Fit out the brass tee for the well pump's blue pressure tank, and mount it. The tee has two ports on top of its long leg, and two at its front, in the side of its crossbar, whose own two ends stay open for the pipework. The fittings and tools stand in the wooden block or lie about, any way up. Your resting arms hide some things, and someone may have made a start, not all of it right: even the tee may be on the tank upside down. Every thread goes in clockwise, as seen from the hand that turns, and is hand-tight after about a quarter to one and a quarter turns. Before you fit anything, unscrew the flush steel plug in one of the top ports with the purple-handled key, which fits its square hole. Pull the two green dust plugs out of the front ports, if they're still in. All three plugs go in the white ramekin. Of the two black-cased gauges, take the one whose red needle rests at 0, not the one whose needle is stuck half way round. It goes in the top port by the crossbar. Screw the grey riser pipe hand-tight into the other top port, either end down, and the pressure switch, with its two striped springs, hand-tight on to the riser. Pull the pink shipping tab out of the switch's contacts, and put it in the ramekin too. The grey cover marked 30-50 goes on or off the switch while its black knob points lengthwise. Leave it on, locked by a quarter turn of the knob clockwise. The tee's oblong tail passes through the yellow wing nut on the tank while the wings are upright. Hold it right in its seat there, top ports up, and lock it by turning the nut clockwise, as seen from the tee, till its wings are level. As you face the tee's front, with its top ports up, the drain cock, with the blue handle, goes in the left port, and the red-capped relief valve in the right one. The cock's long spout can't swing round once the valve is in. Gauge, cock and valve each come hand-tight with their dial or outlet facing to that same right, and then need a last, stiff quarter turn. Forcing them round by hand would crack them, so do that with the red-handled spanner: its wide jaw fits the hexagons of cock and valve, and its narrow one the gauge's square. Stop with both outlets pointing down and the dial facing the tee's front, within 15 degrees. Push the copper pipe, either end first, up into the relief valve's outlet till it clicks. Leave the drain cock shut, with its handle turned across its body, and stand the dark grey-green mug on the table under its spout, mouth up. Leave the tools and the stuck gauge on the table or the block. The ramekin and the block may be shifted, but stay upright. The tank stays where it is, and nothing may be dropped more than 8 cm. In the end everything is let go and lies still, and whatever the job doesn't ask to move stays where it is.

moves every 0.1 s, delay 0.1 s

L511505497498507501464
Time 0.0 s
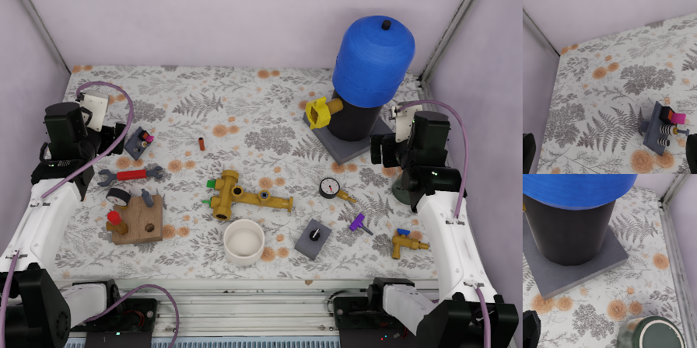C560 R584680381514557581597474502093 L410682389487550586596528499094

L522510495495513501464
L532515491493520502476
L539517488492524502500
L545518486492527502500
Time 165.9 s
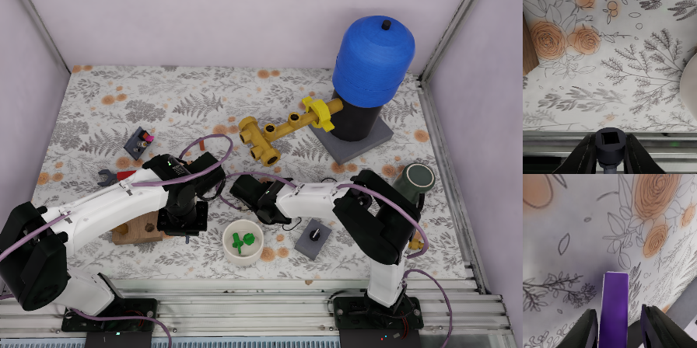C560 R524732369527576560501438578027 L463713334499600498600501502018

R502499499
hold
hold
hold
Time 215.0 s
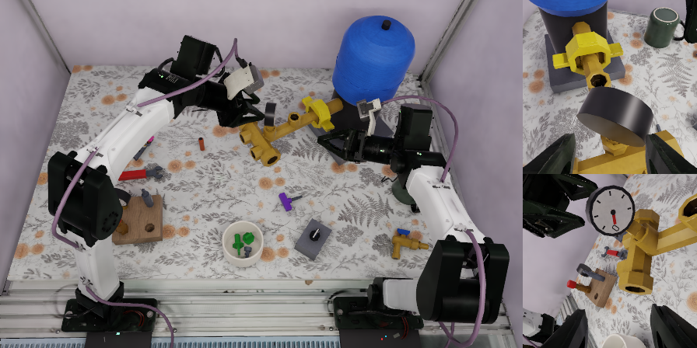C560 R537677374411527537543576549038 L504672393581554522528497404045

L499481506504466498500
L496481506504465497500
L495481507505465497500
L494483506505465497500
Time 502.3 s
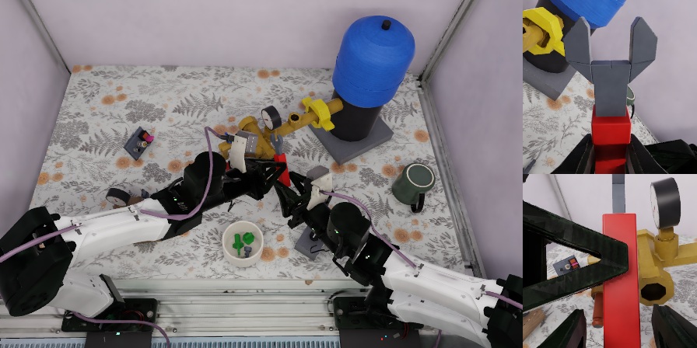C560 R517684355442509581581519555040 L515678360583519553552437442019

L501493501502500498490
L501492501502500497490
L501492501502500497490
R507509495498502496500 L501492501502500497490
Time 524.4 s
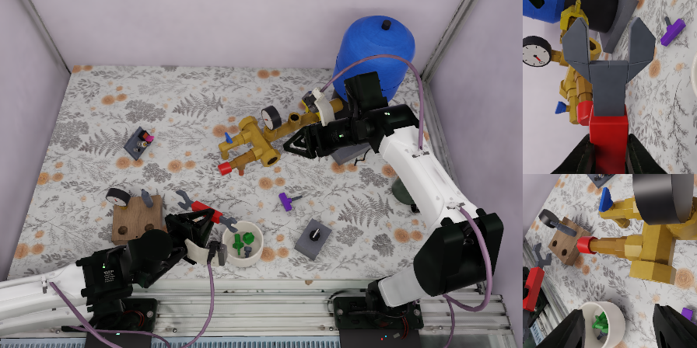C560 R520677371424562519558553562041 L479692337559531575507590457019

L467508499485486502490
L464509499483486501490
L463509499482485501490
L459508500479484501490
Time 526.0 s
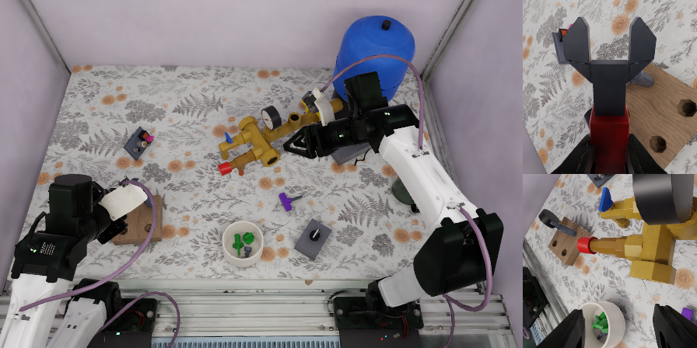C560 R520677371424562519558553562041 L427693344508573568563550440019

L472522515479487492490
L482517511485492493490
R502501503500501499500 L482518512485491494490
R503502505501503497500 L480520513484489493490
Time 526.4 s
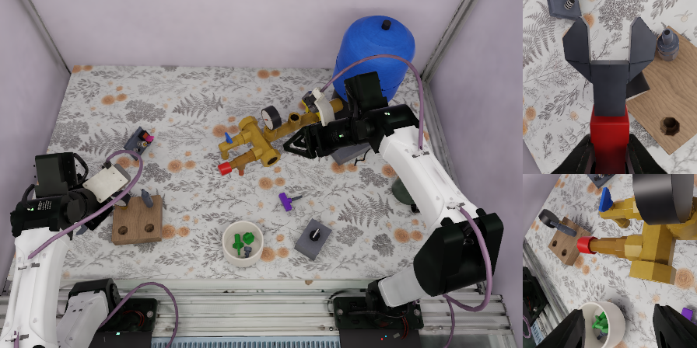C560 R520677371424562519558553562041 L417699349502584554574535442019

R503502505501503497500 L484515512487490494490
R491500505503501495494 L479520514485487494490
R477498503505499493494 L478526514482485493490
R477497503505499494500 L480517512487486495490
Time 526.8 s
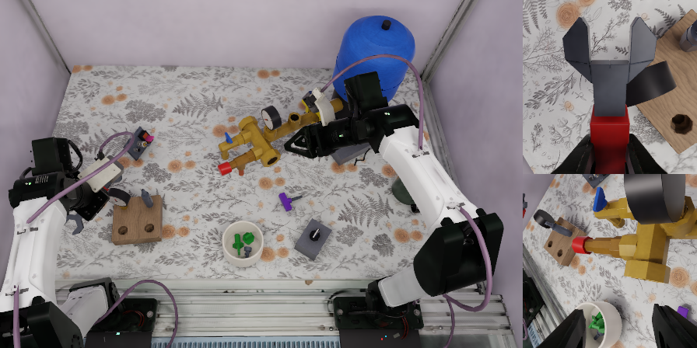C560 R520678371425564520560551562038 L411704353500591542580525445019

R467497501507497494500 L479520513486486495490
R465498501507497494500 L481521510486486495490
R459498501508495494500 L479522511485485495490
R453499500509495494500 L477526513483484495490
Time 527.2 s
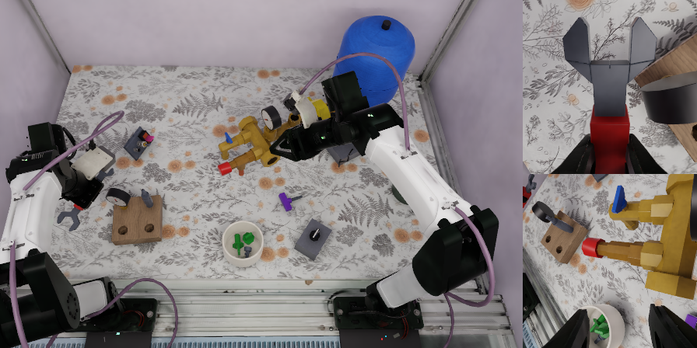C560 R511677369428567518559545567036 L405708358499595533586518452019

R454501502510496493500 L479528512483484495490
R454504503511497493500 L479528513483484495490
R467502506509499495500 L485523505486487496490
R467504507510499495500 L487524505487488496490
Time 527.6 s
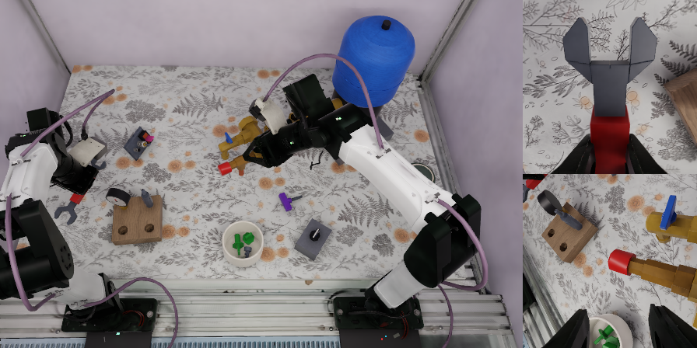C560 R497679366431571516555536575036 L398714365498598521592511461019

R465505506510499495500 L488526505487489496490
R456506503511497495500 L485529511486488496490
R463505503509497497500 L488527505487490496490
R465508503509498496500 L491526500488491496490
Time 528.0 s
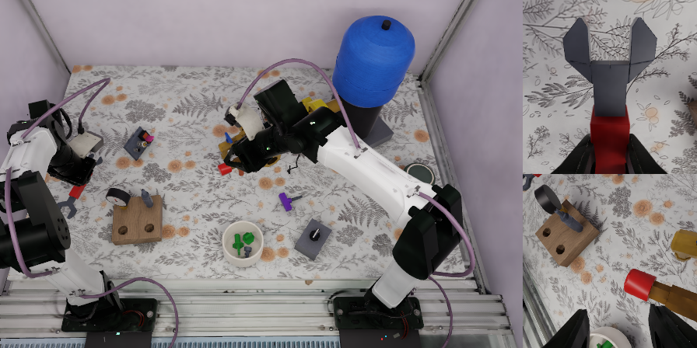C560 R487682364434573517553528580036 L394719371497599515594507468019

R465509505510498496500 L493524497489492496490
R457510502511497496500 L493525500490493496490
R463508500509497497500 L495524497490494496490
R465512500508497497500 L497522493490495496490
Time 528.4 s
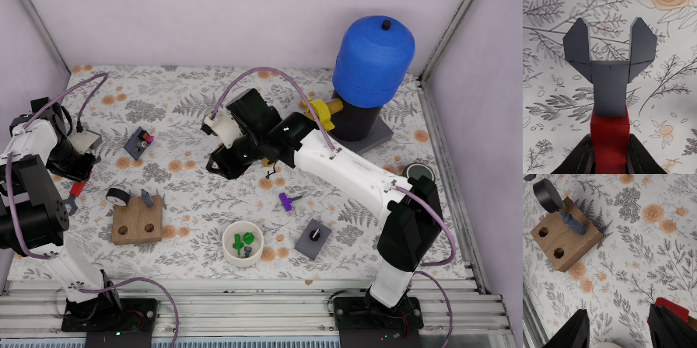C560 R477686363437576518550522584036 L392724374498599510596505471019

R466512502509497497500 L499518491492495497490
R459515501510495497500 L498516491493495497490
R465512499508496498500 L499516490493496497490
R465516498508495497500 L500517489492496497490
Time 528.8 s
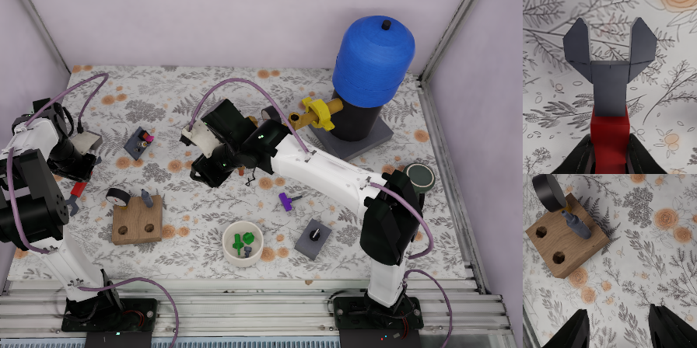C560 R468692361440578518547516587036 L391726375498600509596504473019

R466516499508496497500 L500518489492496497490
R459518499510495497500 L500519489493496497490
R466515498508496498500 L500517489493497497490
R468519497508495497500 L500519488493497497490
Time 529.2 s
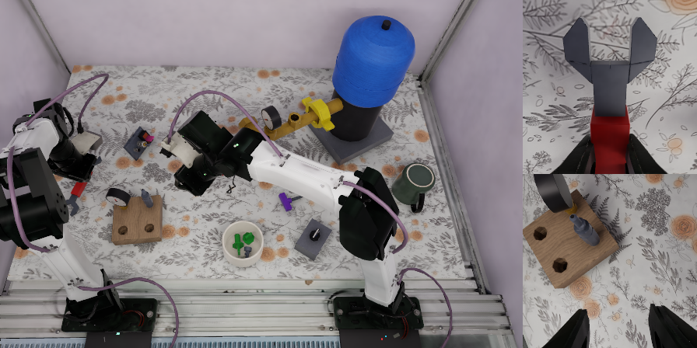C560 R459699359443580517544512589036 L391727375498600509596505473019

R468519499509496497500 L501521486492497496490
R464519500510495498500 L502523485491497496490
R462525497509495498500 L502527483491497496490
R464528495509495497500 L503529481490497496490
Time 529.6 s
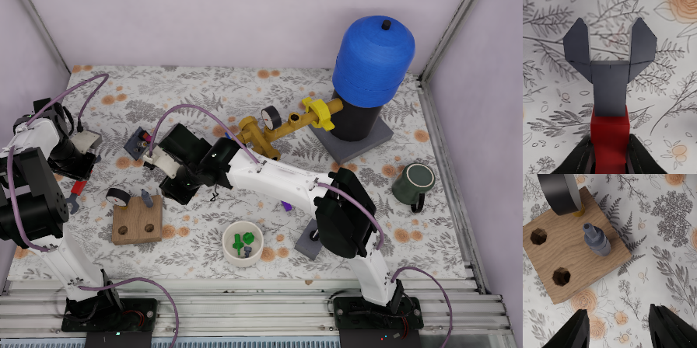C560 R451706357445582517539507592036 L390727377497599511596506473019

R474518498508496498500 L503527480490497496490
R482506502507498500500 L504526479489497495490
R490497504506499502500 L504526478489497495490
R491491505506500503500 L504525478489497495490
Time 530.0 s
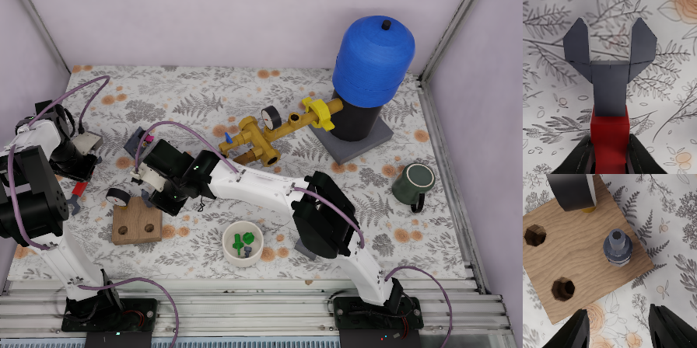C560 R445714355448584517536503593036 L390729377497599510596506473019

R492492504505500502500 L504523478490497495490
R493493504505500502500 L504522479490497496490
R493494503504500502500 L504521479490497496490
R494497501503499501500 L504520479490497496524
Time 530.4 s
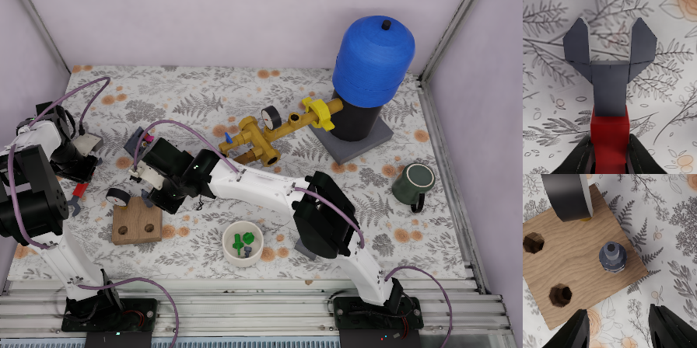C560 R444712356447582520536501593036 L390730376497599510596505473019

R496500499 L504520479490497496524
R498501499 L504518480491497496522
R500503499 L503512485493498497500
R501505499 L503505491496499498500
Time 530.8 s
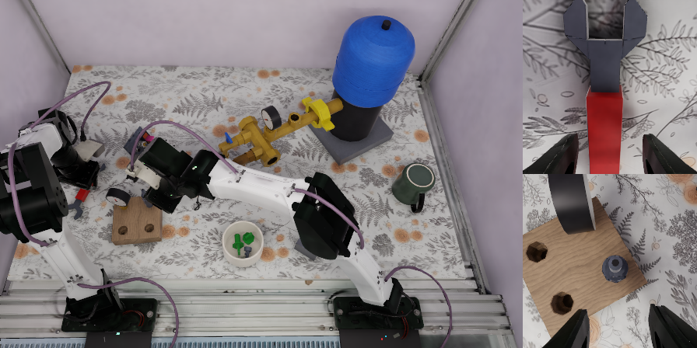C560 R443711356445581521535499594036 L390735373499600505597502475041

R501505499 L502500496
R501504500 L502499498
R501502500 L502499499
hold
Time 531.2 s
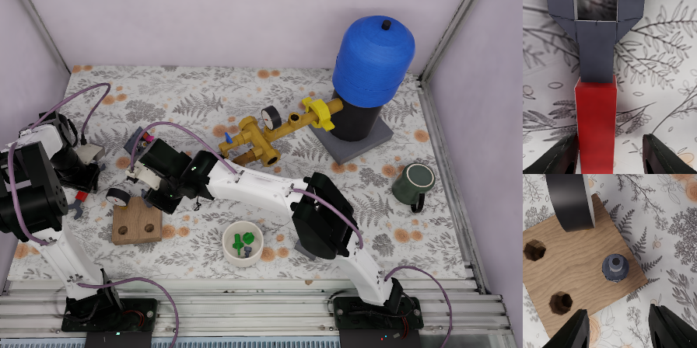C560 R443712356446581521535499594036 L391736371500600502597500476041

L502499499499500499500
L503499496498500499500
L503493495
L503488495498500499500
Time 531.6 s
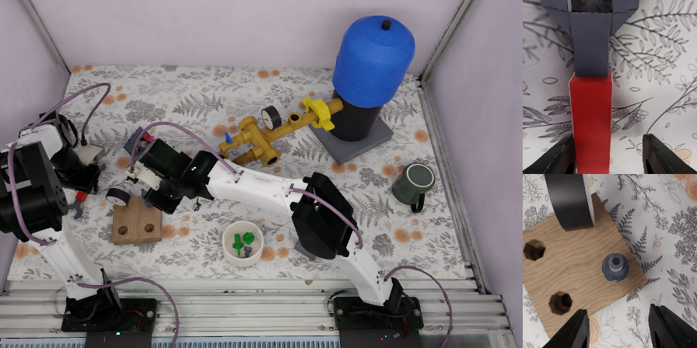C560 R443712356446581521535499594036 L391736370501600500597499476041

L502482498
L500477502
L498474507503500501500
L497473510505500501500
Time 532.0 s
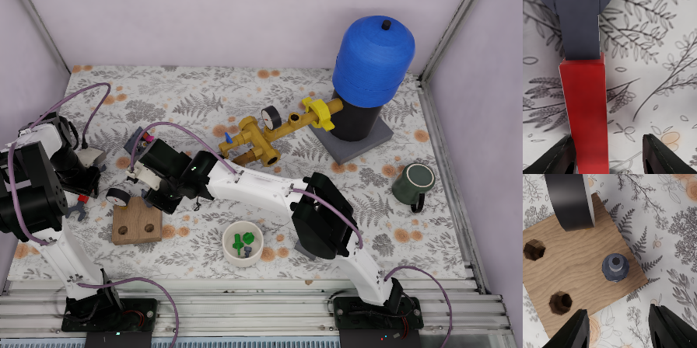C560 R443712356446581521535499594036 L392735368503600495597496476041

L497475510506500502500
L497474511507500502500
L495473513508500503500
L495472515509500503500
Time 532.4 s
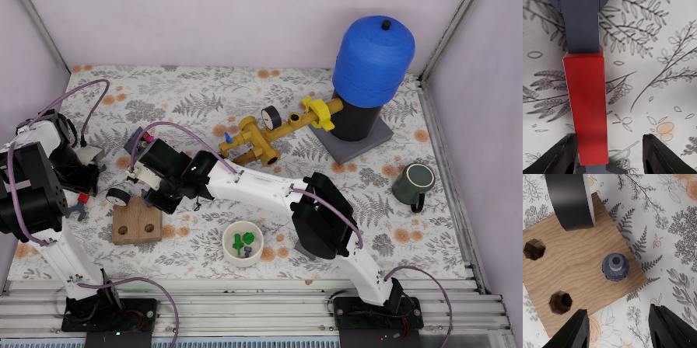C560 R443712356446582521535499594036 L392732368503600494597495476041

L495474515508501503500
L496477513507500502500
L496480512507500502500
L497482510507500502500
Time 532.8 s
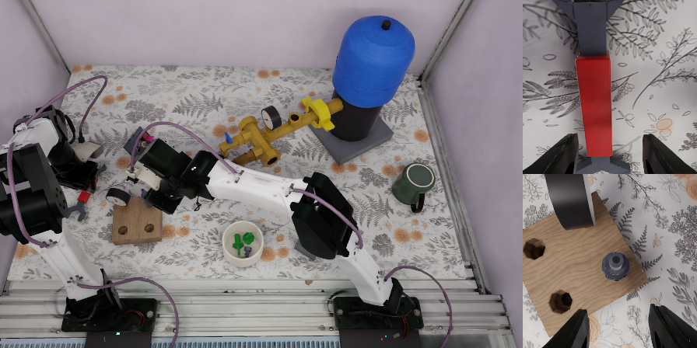C560 R443712356446582521535499594036 L392730369503600496597497476041

L497482510506501502500
L497482510506500502500
L497484510506500502500
L498489507505500501500
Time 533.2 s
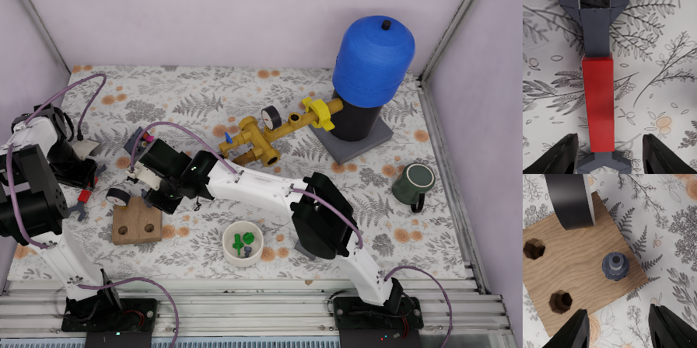C560 R443712356446582521535499594036 L391728370502600499597498476041

L499496503
hold
L500503501
L500502501
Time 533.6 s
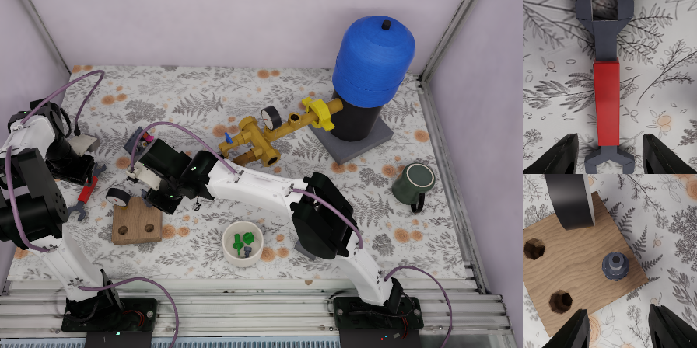C560 R443712356446582521535499594036 L391725371500600502597500476041

L500502501
L500502501
L500502501
L500502501
L500502501
L500502501
L500502501
R497499501501502502500 L500502501
R494498501501504503500 L500502500
R492499500501505504500 L500502500
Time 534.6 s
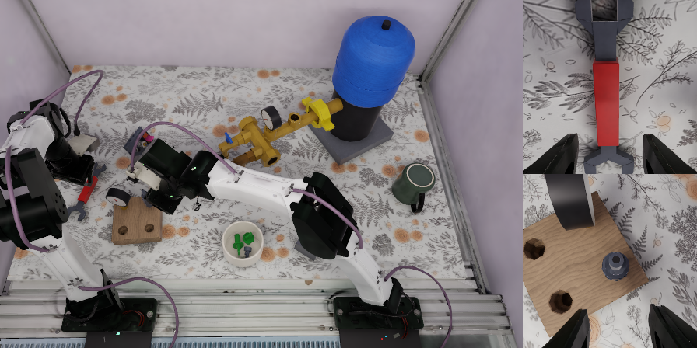C560 R443712356446582521535499594036 L391725371501600502597499476041

R490501498501504504500 L500502500
R490504497501503503500
R490507496 L500502500
R489511496
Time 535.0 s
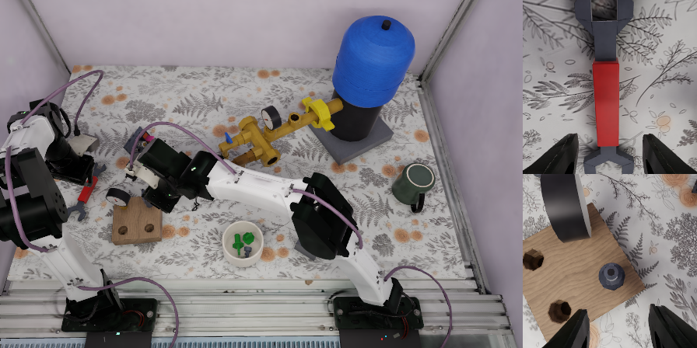C560 R441711357445580524538499592036 L391725371501600502597499476041

R488515498
R486521500
R485522501
R485521500
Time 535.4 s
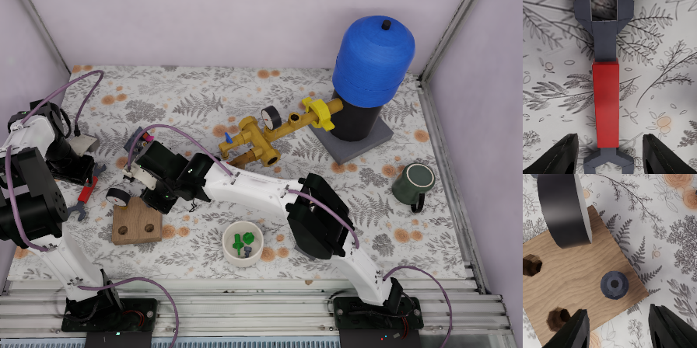C560 R440714357445580524538499592036 L391725371501600502597499476041

R486517500
R487513500
R487511499
R487512499
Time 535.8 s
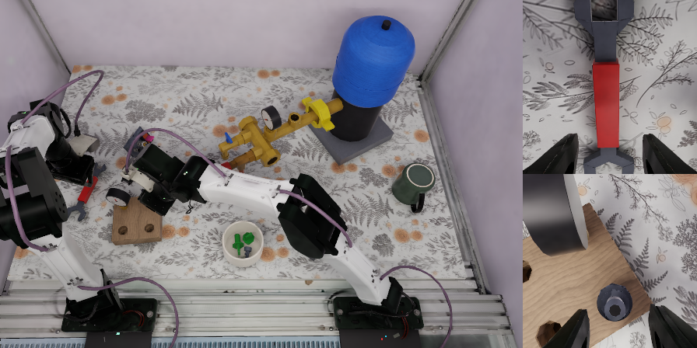C560 R438718358445580524538499592036 L391725371501600502597499476041

R488513499
R489514499
R491512497
R492509497
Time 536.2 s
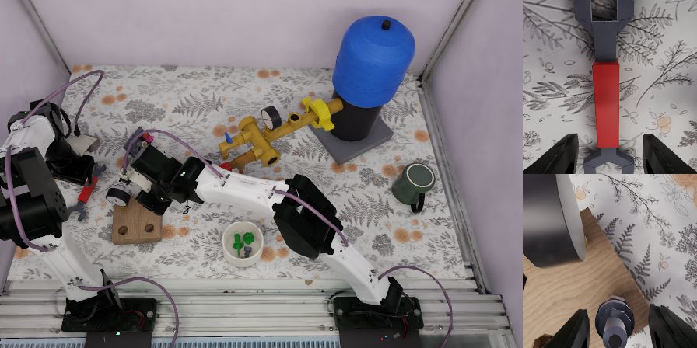C560 R436720359445580524538499592036 L391725371501600502597499476041

R493507496
R493506496
R494506496
R494507496
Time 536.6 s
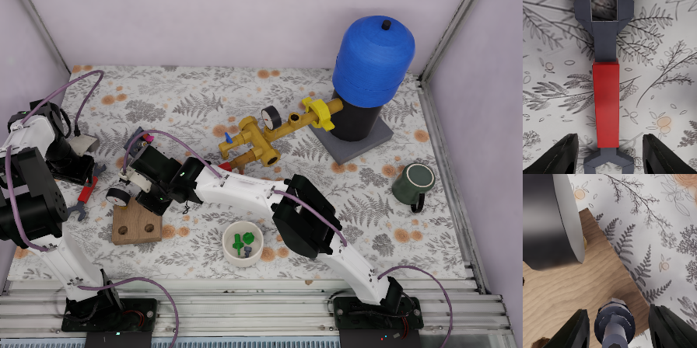C560 R435720359445580524539499592036 L391725371501600502597499476041

R495506496
R497506497
R499503499500501500464
R500501501500501500464
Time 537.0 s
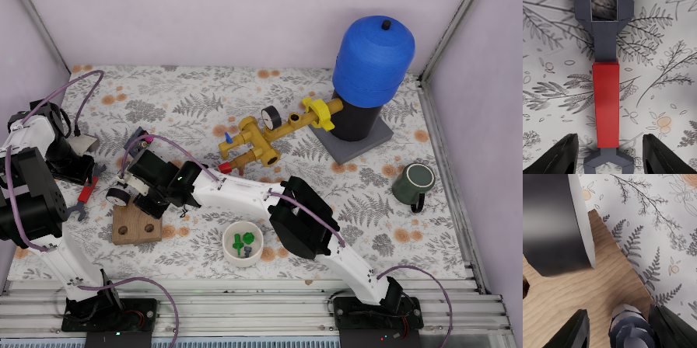C560 R434722358444579524539499592029 L391725371501600502597499476041

R501500501500501500479
R501500501500500500479
R501500501500500499479
hold
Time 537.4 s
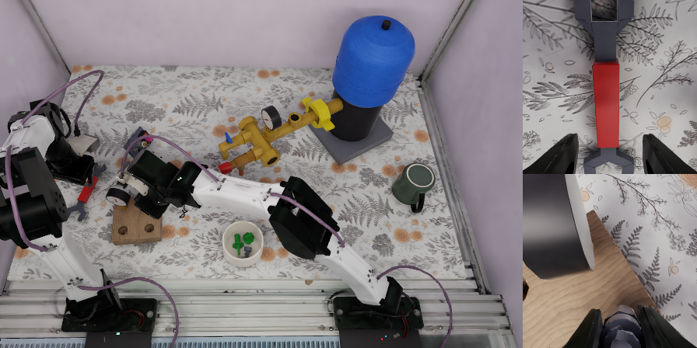C560 R434722358444579524540499592022 L391725371501600502597499476041

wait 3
R504497499499500498490
R508494497498500496490
R507485497498500497490
R506477498
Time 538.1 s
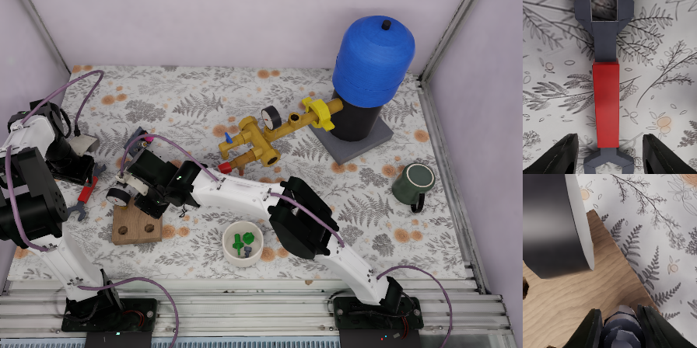C560 R434721358445580524540499592021 L391725371501600502597499476041

R504472499499500499490
R503470499500500500490
R502474498500498501490
R502479497500497500490
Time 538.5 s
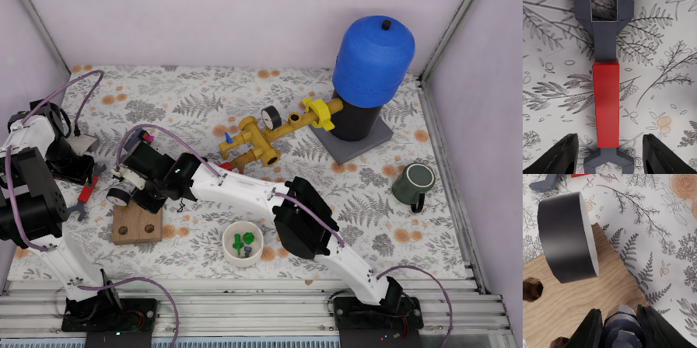C560 R434714358445580524540499592021 L391725371501600502597499476041

R505479501501494501490
R507475506502492502490
R513470515504488503490
R519460522506485505490
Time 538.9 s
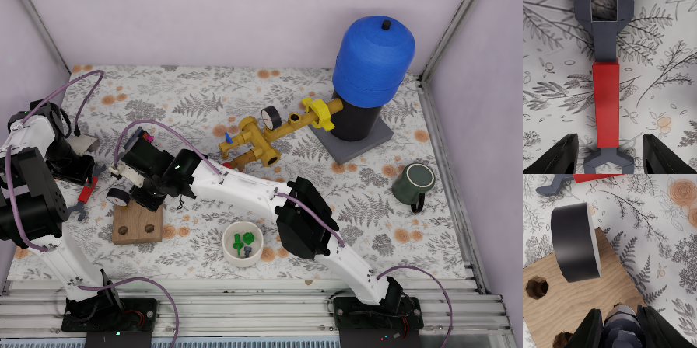C560 R434712358445580523537498593021 L391725371501600502597499476041

R518459521505487506490
R521450522507487507490
R523445518507486508490
R525443516508484508490
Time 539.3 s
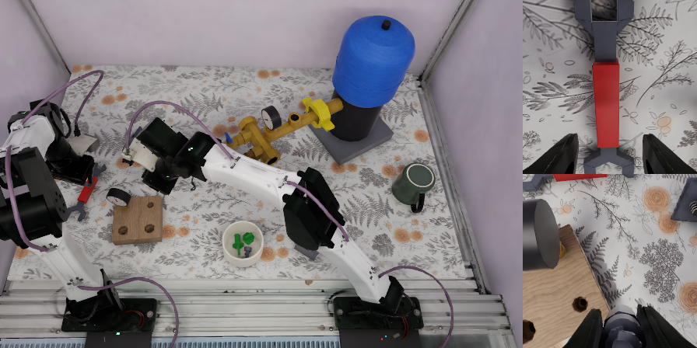C560 R439708368443579522530495595021 L391725371501600502597499476041

R529445516508484508490
R532449518508485507490
R534454519507487506490
R534456518507487505490
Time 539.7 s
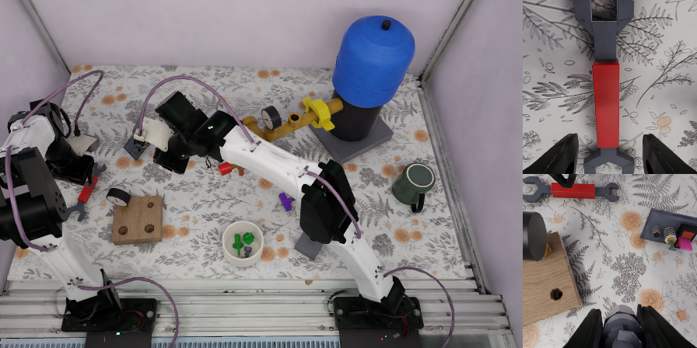C560 R445696376436574522520489597021 L391725371501600502597499476041

R533457516508487505490
R531454515508486506490
R530446516510486507490 L503500498499500499500
R530440517511487508490 L505500496498499497500
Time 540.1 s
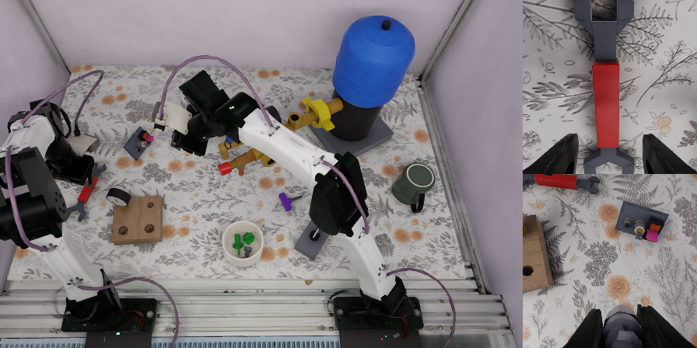C560 R455692385435573521513484598021 L391725371501600502597499476041

R530439516511487508490 L507500494498498496500
R533444514510487507490 L517496497498497493500
R535450512509487506490 L526492498497496490500
R534458510507487504490 L532489499497496489500
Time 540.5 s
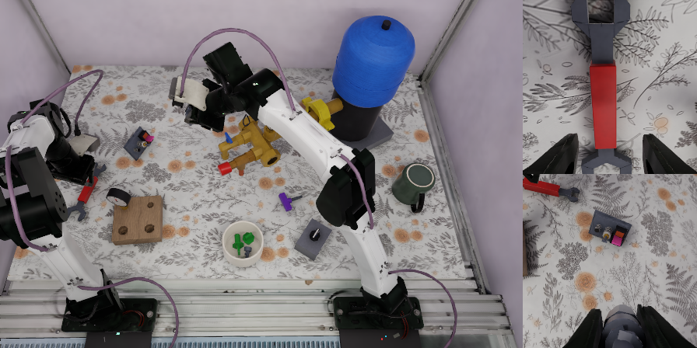C560 R463679394430567523508475596021 L392725371503600502597497477041

R536467509505488503490 L539484501498495487500
R536473509504489502490 L546482502497495485500
R535487507501490500490 L547480502497494484500
R538495508499493499490 L547477504498493484500
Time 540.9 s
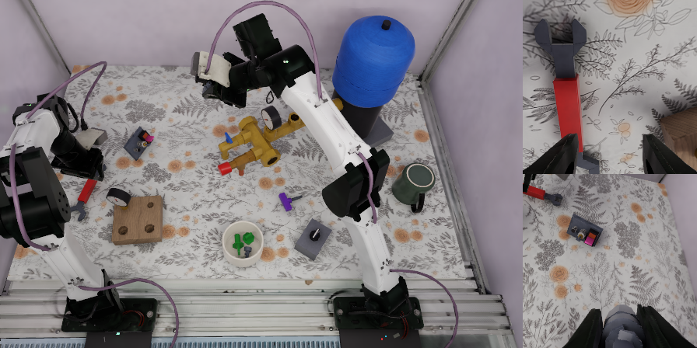C560 R474667401426562526504465594021 L400721374512599503597488479041

R539497508498495500490 L548477503498493483500
R541496507497497500490 L549477502497493483500
R543492505496500501490 L550475503498493483500
R544489503496502502490 L550474505498493483500
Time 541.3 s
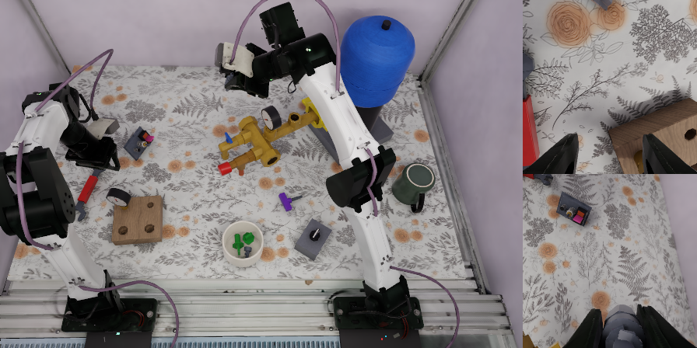C560 R486666408428564527504465593021 L412715378525597505596477482041

R544493501494503501490 L550474504498493482500
R545494496491505501490 L550472505498494482500
R545484493492506502490 L551472506498494482500
R542481490492507502490 L549473506498494482500
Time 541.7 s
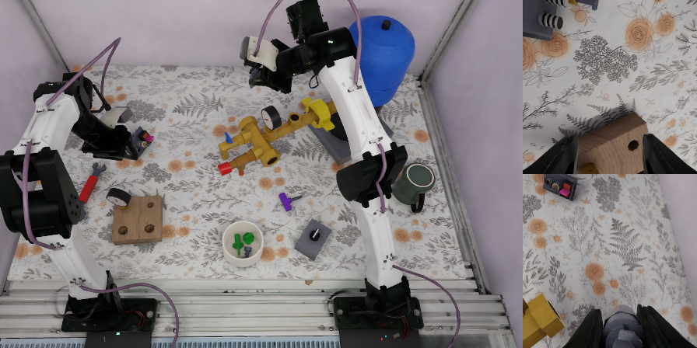C560 R500670413433568529511470595021 L424708382537593508592465485041

R538479486492509502490 L550474506498494482500
R534480486491510503490 L549474505497493482500
R532486486489511502490 L549474506497494482500
R529486487489513502490 L549473508498494482500
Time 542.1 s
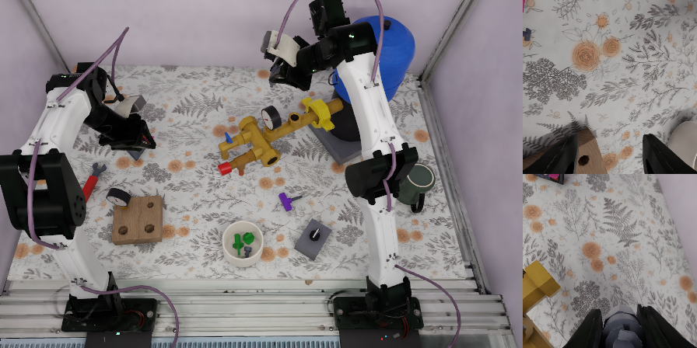C560 R511669414437571531520477595021 L437702385548587510587453487041

R527483488491515502490 L549472510499494481500
R523483491493515502490 L548474511499494481500
R518488487492514502490 L549472513500494481500
R515488482491513502490 L549471514501495481500
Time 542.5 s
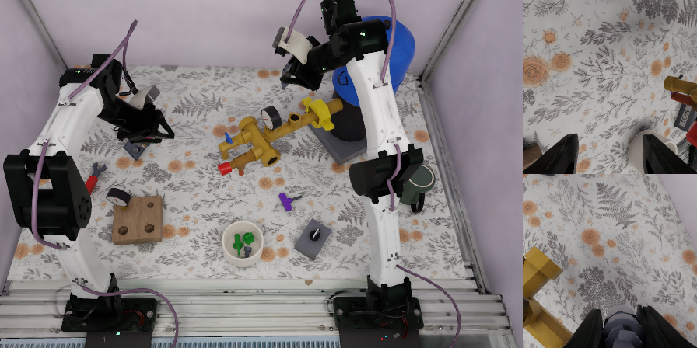C560 R518669414441574532532485593021 L449695388559580512581442491041

R513486478492512502490 L549470515501495481500
R510485480495510502490 L550469514501496481500
R509493478494509502490 L550468513501496482500
R508498479494509501490 L547470511501497483500
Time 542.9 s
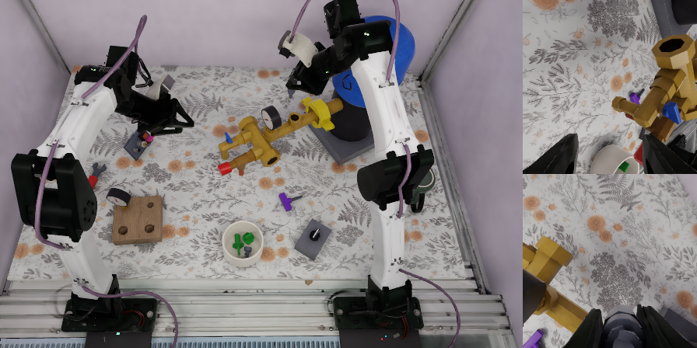C560 R521670409446578531542493590021 L462689391568571516573432493041

R507500482496507501490 L548471509500498483500
R505498485498505502490 L548471508500498482500
R502497487499503502490 L545472508500498483500
R500494489500502503490 L544473507500499484500
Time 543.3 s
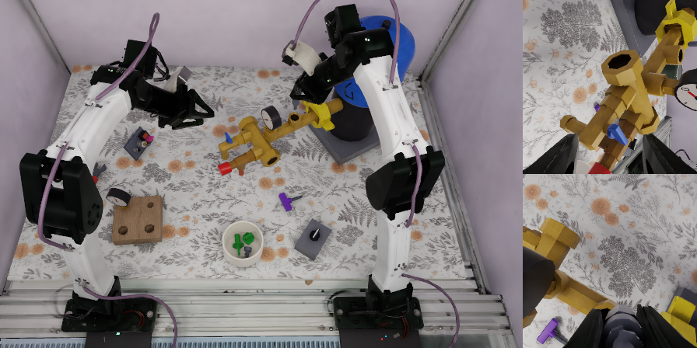C560 R524674405450582528548499588021 L474683394576562518564424494041

R499490491502501503490 L540475506500499485500
R499488491502501503490 L535477506500499486500
R499487491502500503490 L531479505500499487500
R499486491502500503490 L523484504500500490500
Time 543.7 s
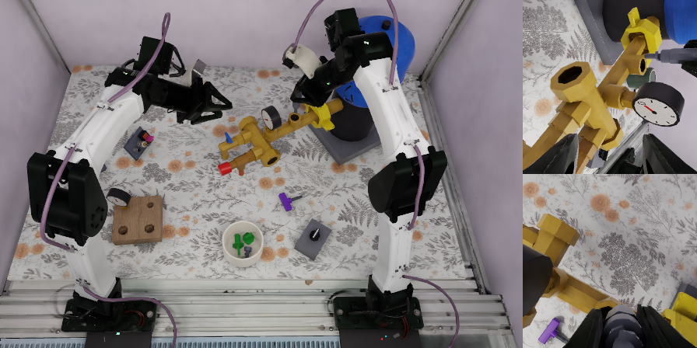C560 R524675405450582529550500587021 L484678396582554520556417495041

R499487491502499503490 L520487503500500491500
R498488491502499503490 L518490501499501492500
R498491494 L518491500499501493500
R497497497 L518492499499501493500
